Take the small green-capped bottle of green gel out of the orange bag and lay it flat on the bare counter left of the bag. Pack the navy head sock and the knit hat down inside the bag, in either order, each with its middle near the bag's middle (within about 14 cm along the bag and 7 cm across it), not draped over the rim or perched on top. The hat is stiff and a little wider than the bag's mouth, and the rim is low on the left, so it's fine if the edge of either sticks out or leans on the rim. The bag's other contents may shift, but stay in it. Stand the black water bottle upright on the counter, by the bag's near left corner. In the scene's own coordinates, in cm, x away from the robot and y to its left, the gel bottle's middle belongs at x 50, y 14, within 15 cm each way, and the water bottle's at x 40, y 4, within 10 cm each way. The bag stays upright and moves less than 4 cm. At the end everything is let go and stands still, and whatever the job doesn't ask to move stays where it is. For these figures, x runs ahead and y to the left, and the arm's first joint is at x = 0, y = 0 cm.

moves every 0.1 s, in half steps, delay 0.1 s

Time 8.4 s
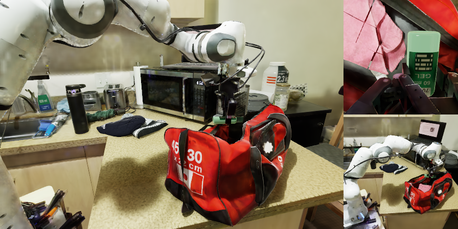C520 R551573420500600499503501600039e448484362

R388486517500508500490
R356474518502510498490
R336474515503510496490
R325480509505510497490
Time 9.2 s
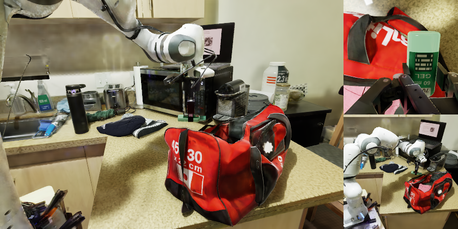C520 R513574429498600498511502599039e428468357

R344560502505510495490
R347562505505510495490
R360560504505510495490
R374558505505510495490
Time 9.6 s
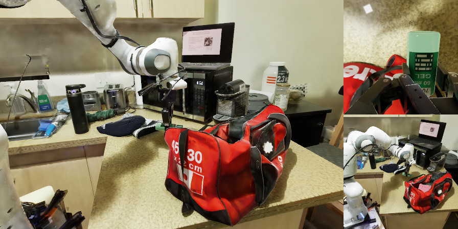C520 R490585431498600497516503599039e421463354

R398554502505508497490
R419552502505504497490
R435554502507502497490
R445556504507502495490
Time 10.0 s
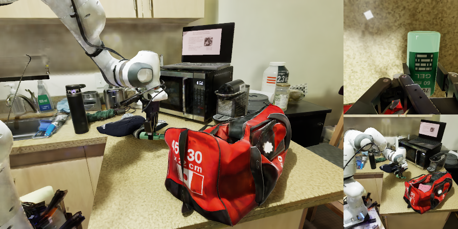C520 R473595432498600497518503598039e417463354

R461552504505502497490
R475548506505502497490
R491542509505502497490
R501540508505502497490
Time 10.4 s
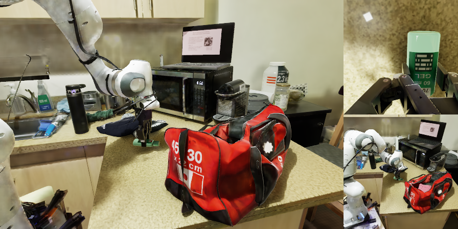C520 R466602432499600498518503598039e417463356

R505528509505502497490
R505518509504502499490
R502508510504504499490
R502504510504504499490
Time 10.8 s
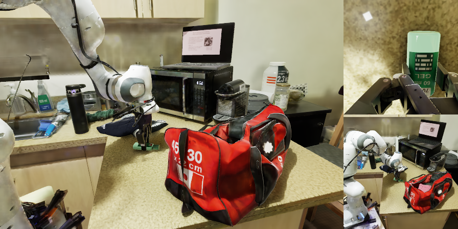C520 R466606432499600498518503598039e418464358

R502504510504502499490
R502504510
R503504509
R501504506
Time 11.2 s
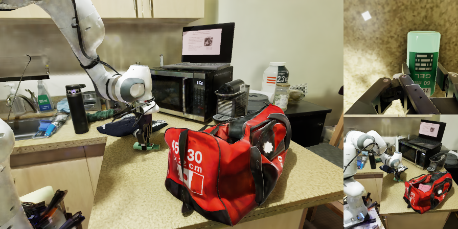C520 R467606432500600498519502598039e418465358

R499504504
R500504502
R498504500
R498504500
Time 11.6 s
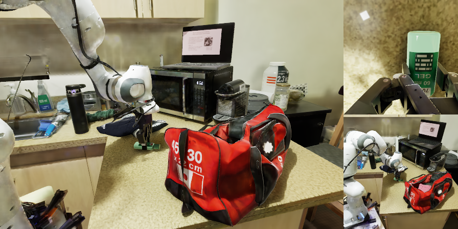C520 R467606433500600499519501598039e418465358

R498504500
R498504500
R498504498
R498504498
R498504498
R498504498
R498504498500500500516
R498504498500500500516
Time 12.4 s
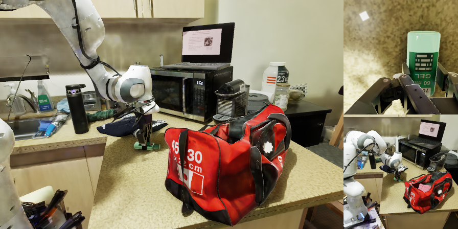C520 R467606433500600500519500598039e418465359

R498504498500500500516
R500500500500500500510
R504464501
R504438501
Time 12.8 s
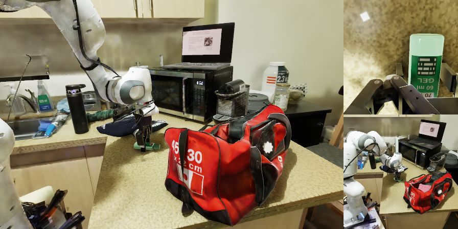C520 R466608433499600499519501598055e418465359

R491408509504502499500
R478382513506504499500
R457368518507508497500
R440366519509510497500
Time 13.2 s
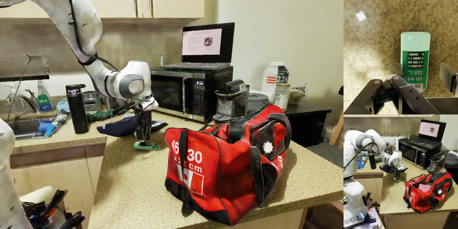C520 R466600436501600503520497598055e416463355

R415388527509510497485
R398412531509510497485
R385442537507512497488
R378462542507512497500
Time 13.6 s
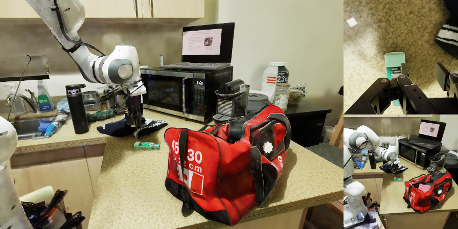C520 R454586444502600509525491596041e409459348

R381472546509512495500
R387476551509510491500
R393476552511510492500
R394476556511510492500
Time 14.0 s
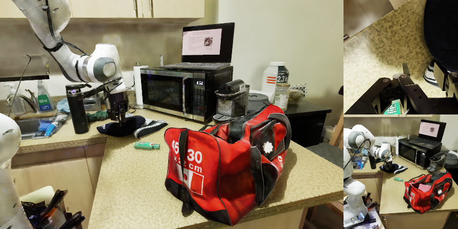C520 R434584453502599514530486594040e405458348

R411478549509510491500
R428482544507510491500
R463486529505506493500
R489486521503504494500
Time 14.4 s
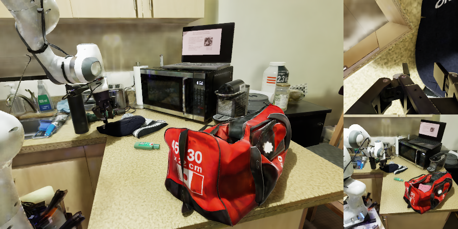C520 R419583460505598518534481592040e402458348

R508486513
R515486510
R515486510
R515486508
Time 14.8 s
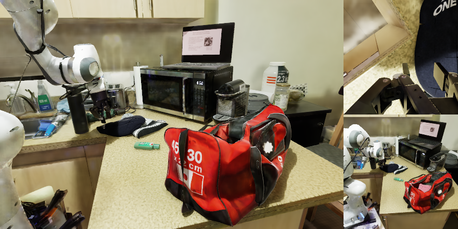C520 R417583461505598519535481592040e402458349

R513488508
R508492503
R504496499
hold
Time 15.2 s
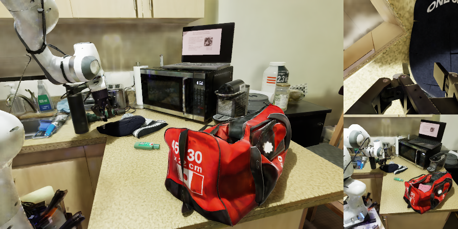C520 R419582462507598520535479591040e402458349

R499500496
R497500495
R497500495
hold
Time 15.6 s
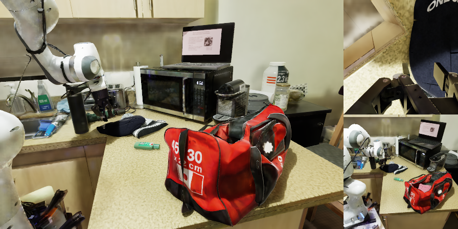C520 R419582462507598519535479591040e402458349

hold
hold
hold
R501522506
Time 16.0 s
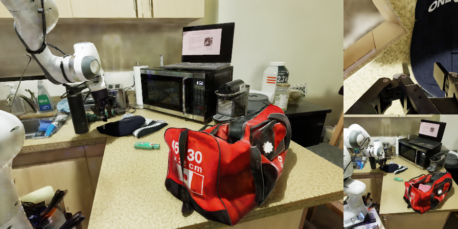C520 R418582462507598519535480591040e402458350

R500546514
R501570522
R499584532
R501582535
R501576533
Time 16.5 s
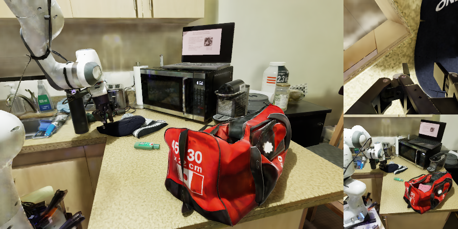C520 R418590462508598517535482592040e403461355

R500562526506498501500
R501550522506498501500
R499544518506498501500
R500540514506500501500
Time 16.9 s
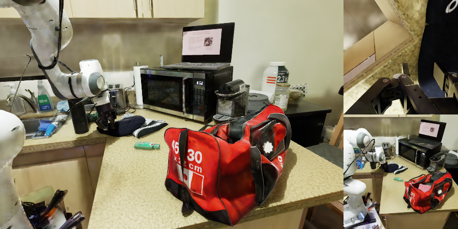C520 R419599464507598516535482592040e405464362

R500528514506500501500
R498518512506500501500
R498508512506500501460
R498504512506500499460
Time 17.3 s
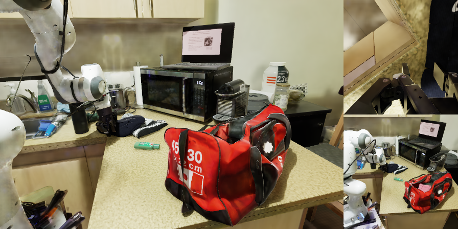C520 R419603465507598516535482592038e406466365

R498504510506500499463
R497506508506500501473
R497508504504500501483
R498508500502500500491
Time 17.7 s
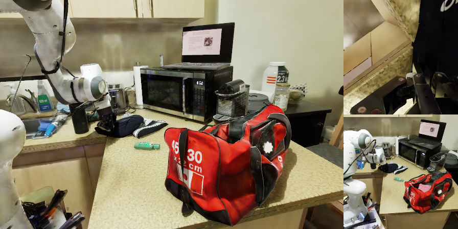C520 R419603466508598518535480592009e406466365

R498486498502500500491
R498462498502500500491
R501434504
R504408511
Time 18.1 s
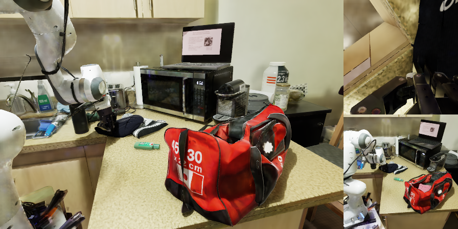C520 R419602467508598519535479591009e405466365

R506396513
R504394511
R499418504
R497446495495496503491
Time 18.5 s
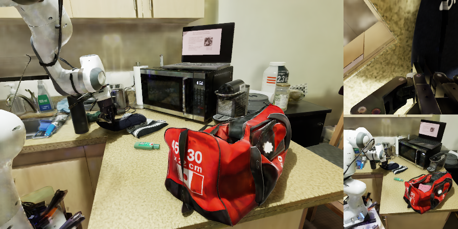C520 R420592470509597521536477591009e405464361

R496468489495496503491
R494480489493496505491
R496482489495496503491
R496480489495496503491
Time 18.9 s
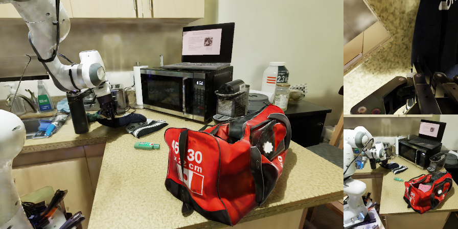C520 R420589471509597521535477591009e404463359

R497480491
R499482494
R501488496
R502496498
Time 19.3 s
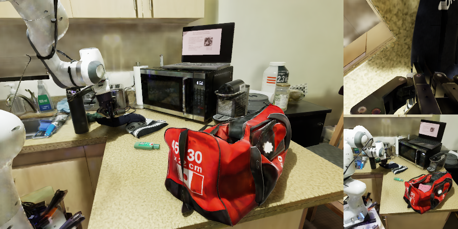C520 R420586470507598519534479592009e404462358

hold
R500506500
R500506500
R500506500
R500506500
R500506500
R500506500
R500504500
hold
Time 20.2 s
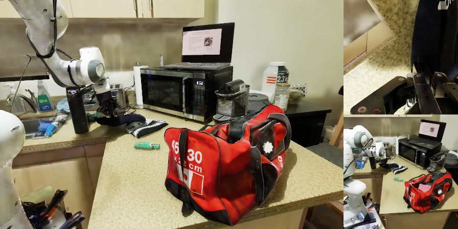C520 R420586469507598519534479592009e404462357

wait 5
R513470506500496500491
R527438508500492500491
R543400509498488500491
R554372506496486499491
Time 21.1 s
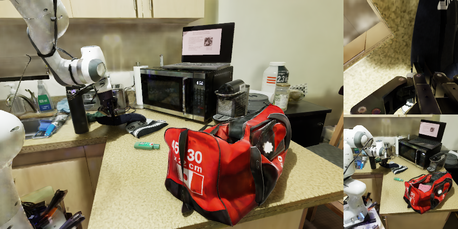C520 R422583470507598520532479592009e404461356

R561358497496482499491
R564358492494480499491
R577372474494474499491
R591384462492468499491
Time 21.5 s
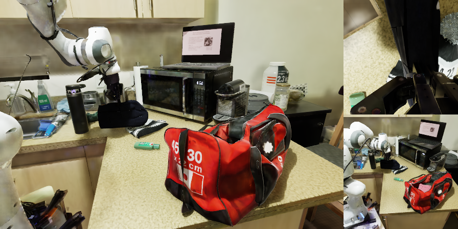C520 R432565471506598519524480595009e405459350

R608408442492460499491
R621424428490456498491
R626440416490452498491
R627448411490452498491
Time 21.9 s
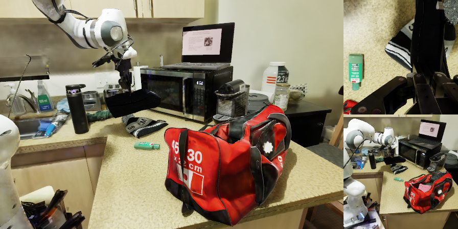C520 R449552464504599517505483598009e406457344

R625452410490452498491
R623452412490452498491
R623450412490450500491
R623450414490450500491
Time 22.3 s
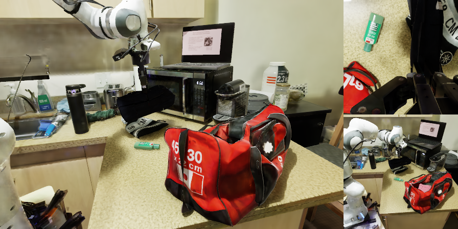C520 R470546450502599512481488597009e408457341

R625450414490452500491
R626452418490452500491
R630456421490452500491
R633460424490452500491
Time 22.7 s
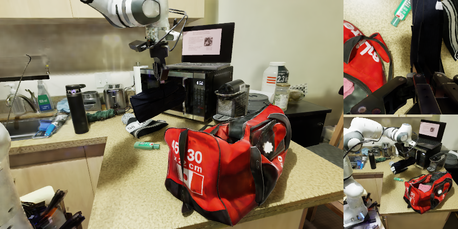C520 R489540436500600509458492590009e411457340

R635466424490450498491
R638470422490450498491
R630476421490458500491
R622482420492466501491
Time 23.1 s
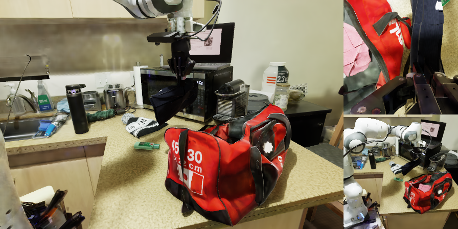C520 R509535422500600505437496577009e417459342

R614490419492472501491
R610496418494476501491
R604508417494478501491
R600518418494478501491
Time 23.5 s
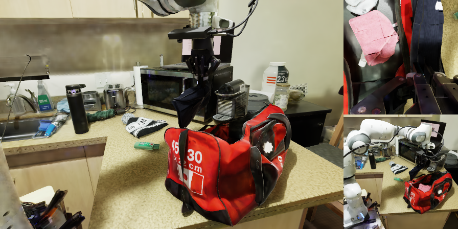C520 R526535409500600502426499568009e423461344

R579546433485486490491
R560568451481494477491
R546586467475500466491
R531596472472502459491
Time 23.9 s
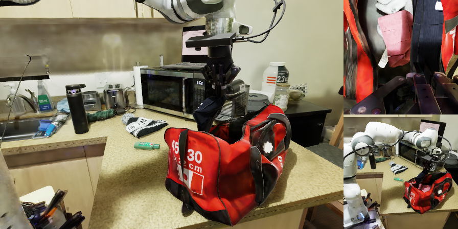C520 R538542398505600497422506563009e428463345

R525594469467506450491
R523588467464508444491
R522582463465508440491
R522576463467508440491
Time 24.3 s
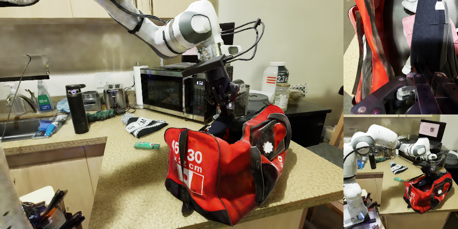C520 R543558393528594479429535561009e427463347

R521570467477506454491
R520564473487502470491
R524558475493502479491
R528552476497500483491
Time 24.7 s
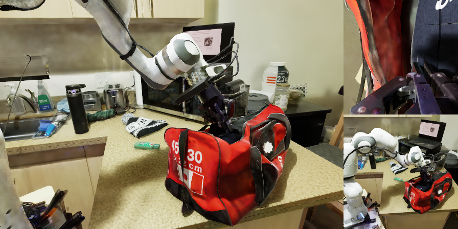C520 R545570388545583466439556556009e427465351

R528550478496500485491
R525550480496500485491
R518534489496500487491
R513516496497500491491
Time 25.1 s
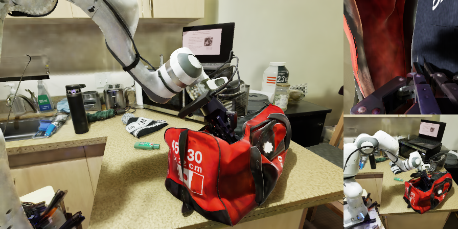C520 R548579384549580464443560556009e430467353

R508504501499500494491
R507498505499498494491
R507498505499498494491
R507498505499498494491
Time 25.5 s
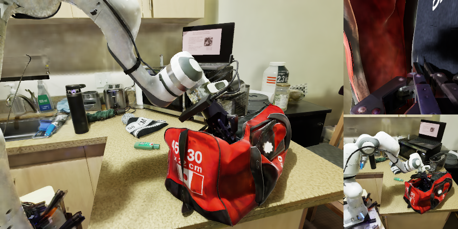C520 R549580384549579464443561555009e431468354

R505500505501500494491
R504500503
hold
hold
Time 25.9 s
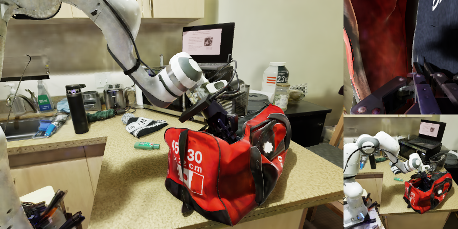C520 R550580384551578464445562555009e430468355

hold
hold
hold
R498500498500500500519
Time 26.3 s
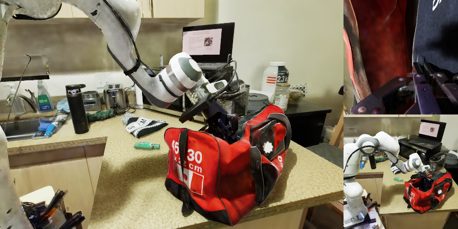C520 R550580384552578464445562555009e430468355

R498500500500500500519
R498500500500500500519
R498500498500500500510
R482480509
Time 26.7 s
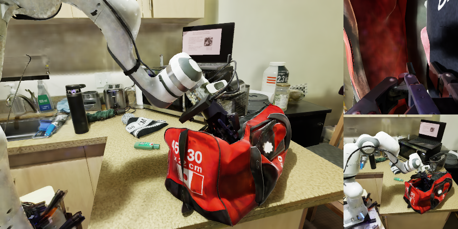C520 R550580384552578464445562555028e430468355

R466458521
R450438535
R435424539
R417416552503512505540
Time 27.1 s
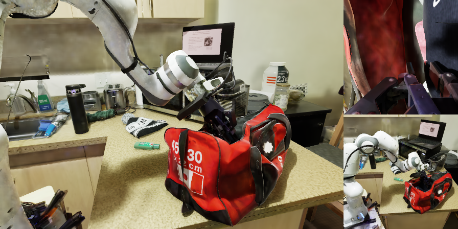C520 R547577389553577465445563555028e428467355

R403414564507522505540
R390418582513532508540
R384422597517538509540
R380438609521544509539
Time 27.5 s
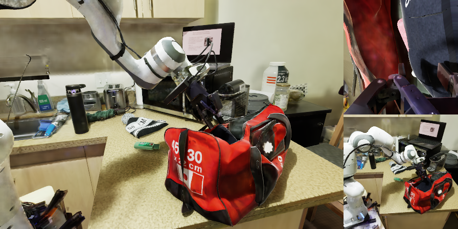C520 R535566400550579464450560563054e422463352

R379452615522550512530
R379474617524554512521
R380488619524556512512
R382502621524556512500
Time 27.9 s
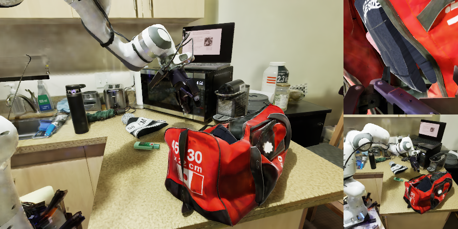C520 R517560418539585465466548581087e418463354

R384508624524558512500
R381510625524558514500
R381510627524558514500
R381508627524558514500
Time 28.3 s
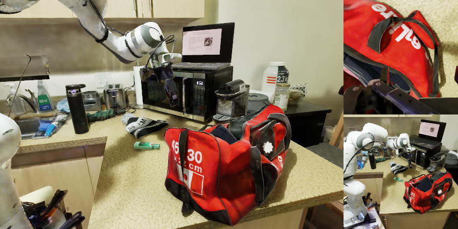C520 R499562436526592470489534594088e416466361

R379506629524556514500
R377506629524556514500
R375504628524556516500
R375510626524556516500
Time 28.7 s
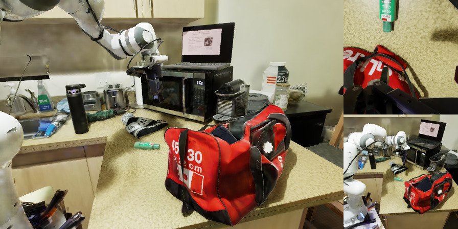C520 R482564455516596479516519597088e415469367

R377514627524556516500
R386520620520546513500
R395526615519536511500
R402532610515526510500
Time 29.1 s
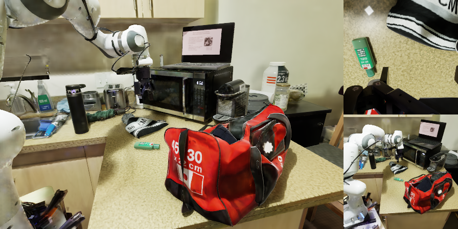C520 R465567472507599487541509591088e413473373

R406536607513522510500
R409540605513520510500
R409544605513518510500
R409546605511518510500
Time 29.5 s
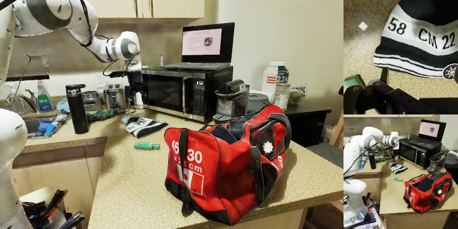C520 R452574485505600493551504586088e410478380

R409546605511518510500
R416540598511516510500
R423536591511514510500
R447520567507510509500
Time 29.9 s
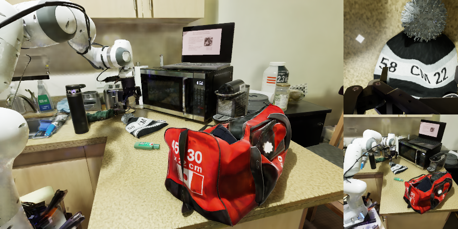C520 R439581498504600497559500581088e408485387

R469506544505506509500
R482496527504504511500
R487490518502502510500
R488488514502500510500
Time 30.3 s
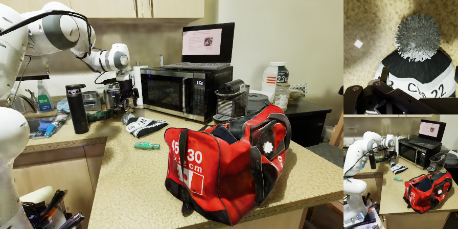C520 R436585503504600499561499579088e406489390

R488488512502500510500
R491492509501500508500
R491496503499498506500
R494500499497496504500
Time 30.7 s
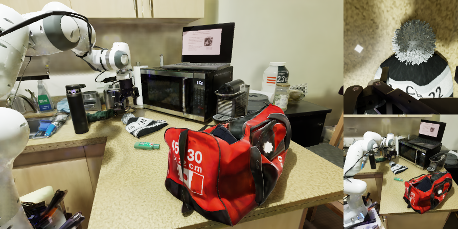C520 R435583505502600501563499578088e407490390

R494502497
R496502497
hold
hold
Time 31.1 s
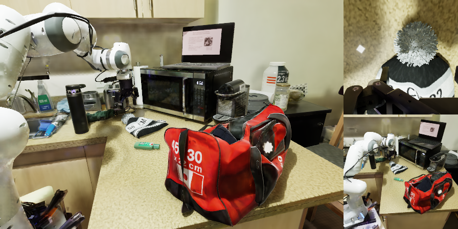C520 R434583505500600500561500579088e407490391

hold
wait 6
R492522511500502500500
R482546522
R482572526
